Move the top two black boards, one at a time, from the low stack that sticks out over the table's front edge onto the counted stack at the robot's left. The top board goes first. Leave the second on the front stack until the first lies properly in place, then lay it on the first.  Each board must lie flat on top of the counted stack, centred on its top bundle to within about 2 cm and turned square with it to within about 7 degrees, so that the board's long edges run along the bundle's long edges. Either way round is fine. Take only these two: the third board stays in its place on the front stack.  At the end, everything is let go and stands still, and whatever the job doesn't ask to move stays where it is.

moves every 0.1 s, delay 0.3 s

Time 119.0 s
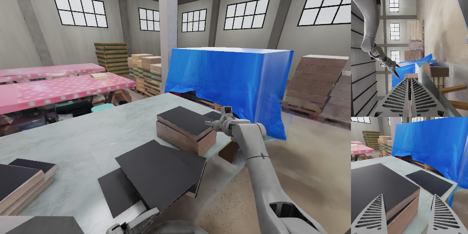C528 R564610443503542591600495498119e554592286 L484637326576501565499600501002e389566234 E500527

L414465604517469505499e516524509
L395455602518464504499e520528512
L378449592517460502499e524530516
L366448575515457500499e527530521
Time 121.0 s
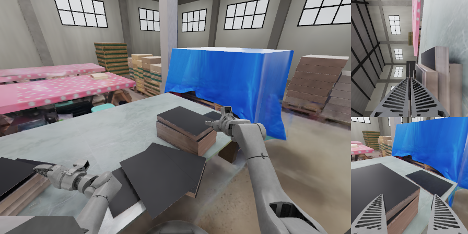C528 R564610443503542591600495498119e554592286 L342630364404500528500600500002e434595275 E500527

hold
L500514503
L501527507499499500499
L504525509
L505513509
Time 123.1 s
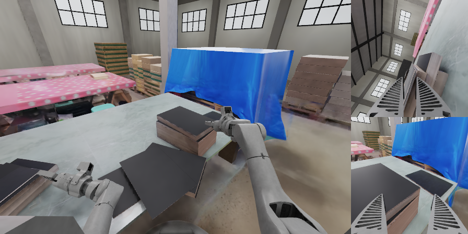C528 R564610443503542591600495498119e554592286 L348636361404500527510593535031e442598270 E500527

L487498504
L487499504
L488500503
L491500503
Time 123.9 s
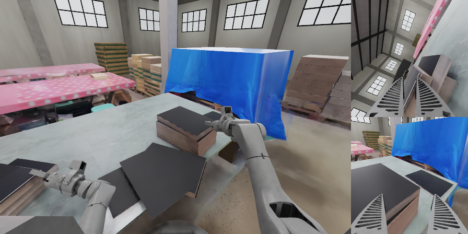C528 R564610443503542591600495498119e554592286 L341635362404499528511591541031e441598269 E500527

L523489495487499503511
L531475497483500505511
L518483494490499503506
L503496493497498500500
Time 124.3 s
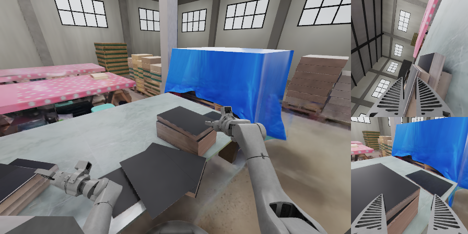C528 R564610443503542591600495498119e554592286 L348634362404500528508596527033e443598269 E500527

L499499497
L500499499
hold
hold
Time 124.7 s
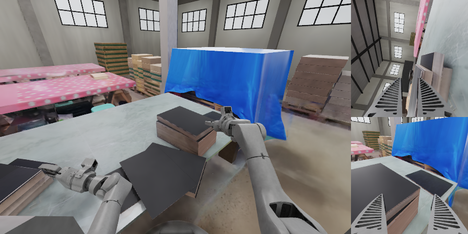C528 R564610443503542591600495498119e554592286 L354629361404501528505599516040e445598269 E500527

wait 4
L498495502500501502500e497500497
L494485509502505506500e490501493
L491471519503511511500e480502485
L494458529504517515500e470501478
L503451537505523519500e461499473
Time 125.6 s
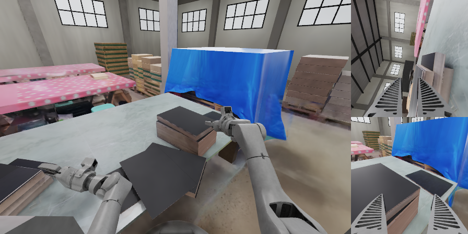C528 R564610443503542591600495498119e554592286 L354627362404499529503599516040e444598268 E500527

L521450542504529521500e454495468
L546456544501535522500e450489465
L572471541498540522500e448483464
L598494530494545520500e447476465
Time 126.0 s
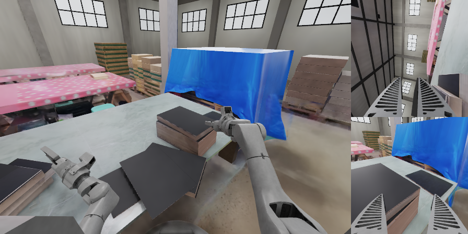C528 R564610443503542591600495498119e554592286 L355610375418476552487596523040e432598260 E500527

L619519511490548517500e448469467
L632544485486549513500e451464472
L634564456481549509500e455460477
L626576428478547506500e460458483
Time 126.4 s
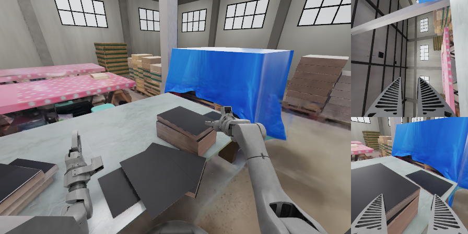C528 R564610443503542591600495498119e554592286 L387601391469462587476592531040e413591247 E500527

L611579405476543504500e466459489
L590572392476538502500e472461494
L570559389476533500500e478465498
L550545398479526499500e483471501
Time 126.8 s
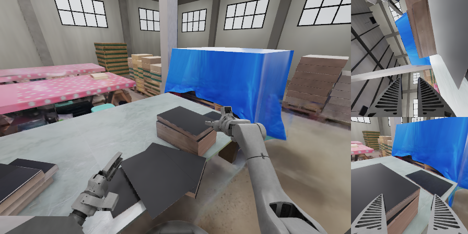C528 R564610443503542591600495498119e554592286 L440626373536486592485597520040e396576238 E500527

L533531418483519499500e488479502
L518517449490511499500e493487502
L508507477495505500500e497495501
L503501493
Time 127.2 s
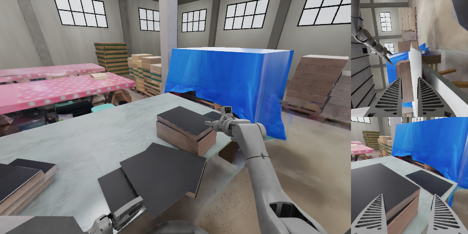C528 R564610443503542591600495498119e554592286 L468649330573512568489599494040e388564237 E500527

L501501496
L502501496
L501501497
L501501497
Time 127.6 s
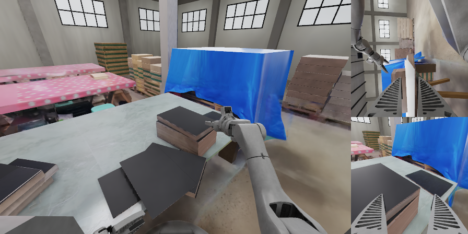C528 R564610443503542591600495498119e554592286 L470650325575515564489599491040e386561238 E500527

hold
hold
hold
hold
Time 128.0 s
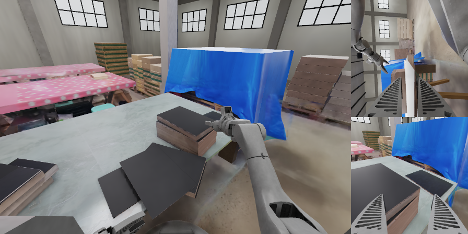C528 R564610443503542591600495498119e554592286 L470650325575515564489599490040e387562238 E500527

L507506507503500496500
L515513513506500493500
L516509522507499492500
L514503524508499492500
L512500519505499495478
L511499517502499498478
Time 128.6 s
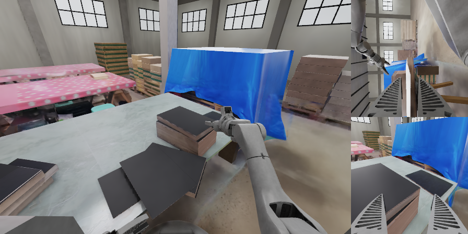C528 R564610443503542591600495498119e554592286 L474654326577508564494600494040e391570239 E500527

L507500509500499499473
L503501503500500500485e503504497
hold
hold
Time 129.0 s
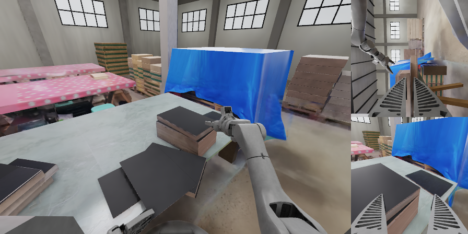C528 R564610443503542591600495498119e554592286 L479655332576500565500600500009e397578243 E500527

hold
hold
L499486501
L498471500
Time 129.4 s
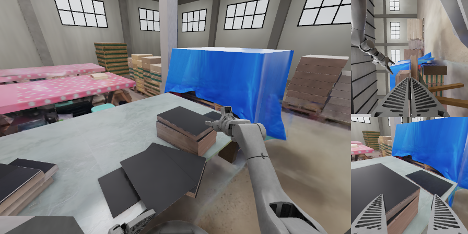C528 R564610443503542591600495498119e554592286 L479655333577500564500600500002e397578242 E500527

L491456493
L485450485
L491471486
L500495489
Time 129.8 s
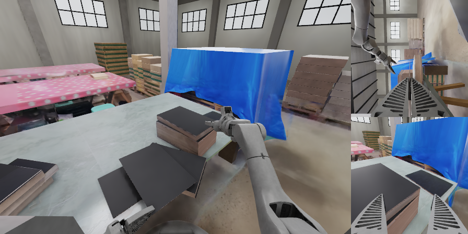C528 R564610443503542591600495498119e554592286 L478647333576500565500600500002e394574240 E500527

hold
L500498501
L500498501
L499498502
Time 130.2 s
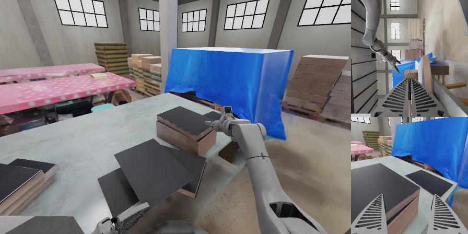C528 R564610443503542591600495498119e554592286 L475638329577500564500600500002e388564236 E500527

L499498501
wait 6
L497499507501498500499e501502500
L487495525505494501499e503506500
L473489549509488503499e506511501
L456481572513482504499e509516503
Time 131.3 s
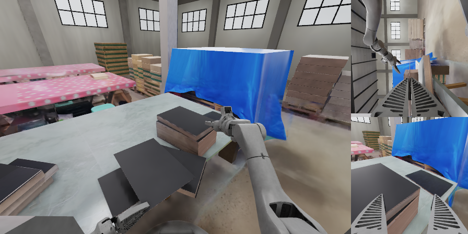C528 R564610443503542591600495498119e554592286 L475637330576500565500600500002e388564236 E500527

L439473587516476505499e513521505
L421462595518470505499e516525508
L404452594519466503499e520528511
L388446585518462502499e524530516
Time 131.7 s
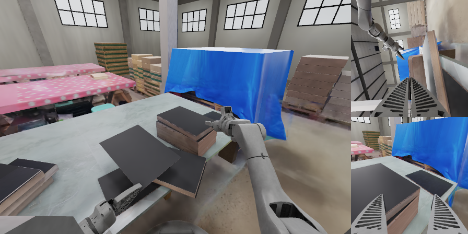C528 R564610443503542591600495498119e554592286 L458630356559492580492598516002e392570237 E500527

L376446570517458500499e527531520
L369450549515456497499e531530526
L368460527513456493499e533528530
L375475504510456490499e536525534
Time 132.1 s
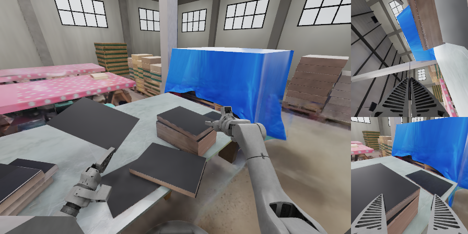C528 R564610443503542591600495498119e554592286 L419612385519474595476592531002e398579242 E500527

L389495486506457488499e538521537
L409513473503459485499e539517539
L432529465501463482499e539512540
L456541462499468481499e538507538
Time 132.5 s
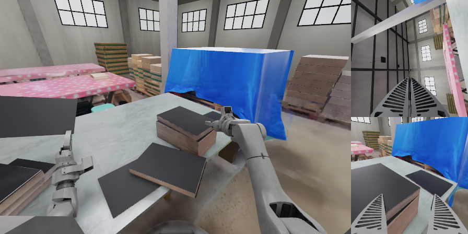C528 R564610443503542591600495498119e554592286 L365598391458460581465590526002e411589253 E500527

L478548464497472482499e536503536
L496549469495477482499e533500535
L509544476495482484499e529497529
L515537480496486487499e524496524
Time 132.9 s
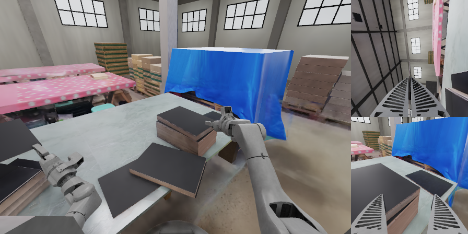C528 R564610443503542591600495498119e554592286 L339610375416475547478597511002e425594267 E500527

L517528488496490490499e518496519
L512515495498495494499e511497512
L506506500499498497499e505499505
L502502501
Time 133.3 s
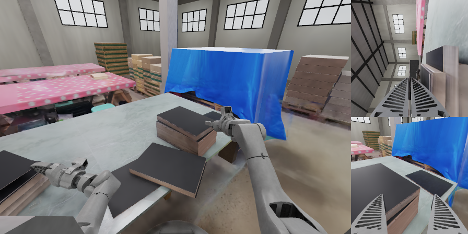C528 R564610443503542591600495498119e554592286 L341627364403496525497600501002e435594278 E500527

L502499502
L502499502
L501498502
L501498502
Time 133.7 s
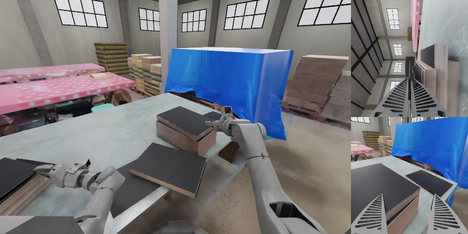C528 R564610443503542591600495498119e554592286 L343630363402501521501600500002e437593281 E500527

hold
hold
hold
hold
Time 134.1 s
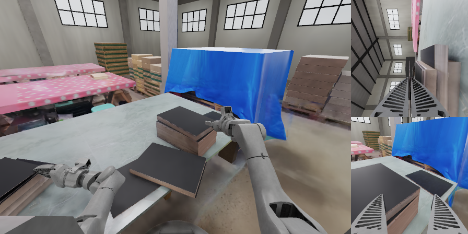C528 R564610443503542591600495498119e554592286 L343630363402501522501600500002e437593281 E500527

L501513501
L502526503500501501499
L503526505
L503516505
L501507503501500499530
L500503502501500499530
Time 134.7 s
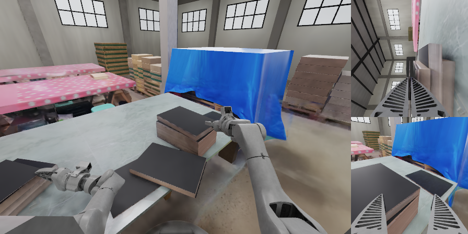C528 R564610443503542591600495498119e554592286 L343636363402499522499600499002e437591284 E500527

L500501501501500500521
L500502500
L500503500
L499502500
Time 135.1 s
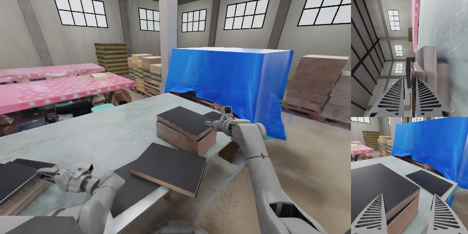C528 R564610443503542591600495498119e554592286 L344638364403499522499600499030e437590287 E500527

L499501499
L510502496509500498500
L522503492517500496500
L522499492520500495500
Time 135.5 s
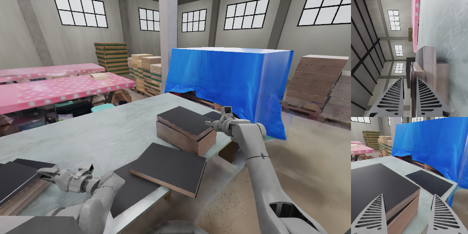C528 R564610443503542591600495498119e554592286 L344638364403499522499600500031e437590286 E500527

L515494493520500495500
L505490494520500496500e518511478
L499490495520500496500e515508482
L496494501511501498500
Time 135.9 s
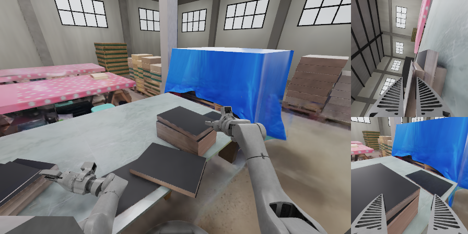C528 R564610443503542591600495498119e554592286 L350637362402499522504597523031e443594279 E500527

L491499502503500499500
L486501501
L485500503
L486500503
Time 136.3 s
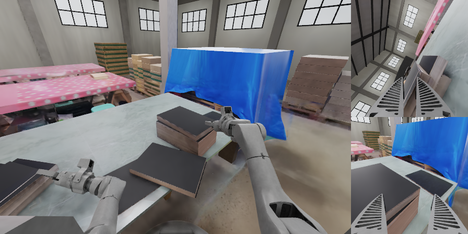C528 R564610443503542591600495498119e554592286 L349634361402498522507590542031e446597274 E500527

L487500503
L490500503
L493500502
L510500498
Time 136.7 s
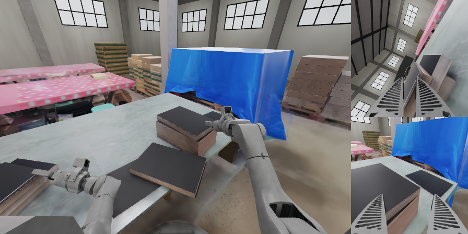C528 R564610443503542591600495498119e554592286 L343634362402498521508590542031e443596275 E500527

L526501495
L536490492499500500536
L537479491499500500536
L537470489499500500519
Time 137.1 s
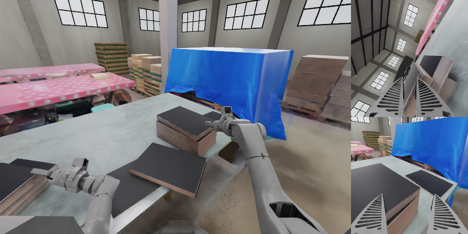C528 R564610443503542591600495498119e554592286 L344634362402498521508590543031e444596275 E500527

L536465488
L521479490
L506496493
L500500497
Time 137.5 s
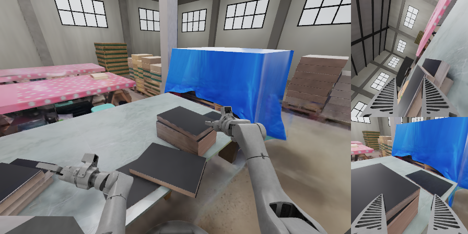C528 R564610443503542591600495498119e554592286 L359623361403498523508590543065e454598269 E500527

L500499498
L500499498
L500499498
hold
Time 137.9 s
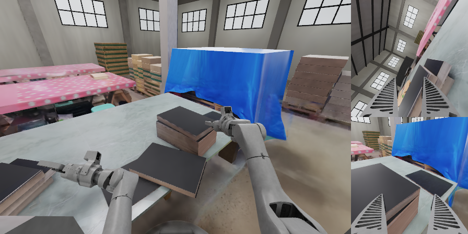C528 R564610443503542591600495498119e554592286 L362620359402499522508590543065e457599267 E500527

hold
hold
hold
hold
hold
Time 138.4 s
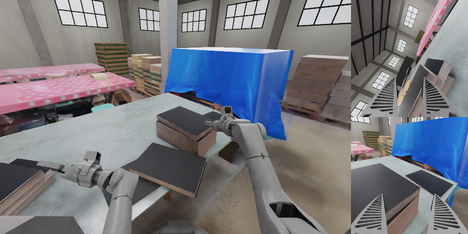C528 R564610443503542591600495498119e554592286 L362620359402498522508590542065e457599267 E500527

hold
hold
hold
hold
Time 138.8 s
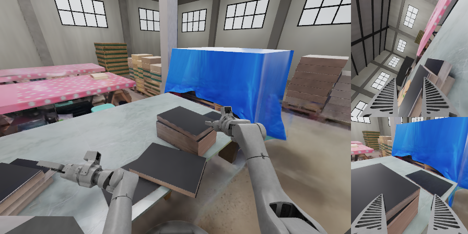C528 R564610443503542591600495498119e554592286 L362620359402498522508590542065e457599267 E500527

hold
hold
hold
hold
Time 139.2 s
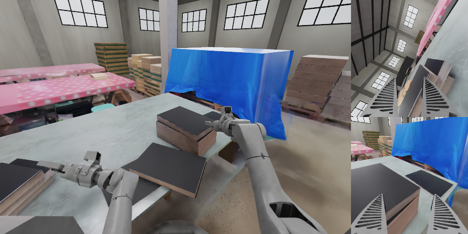C528 R564610443503542591600495498119e554592286 L362620359402498522508590542065e457599267 E500527

done
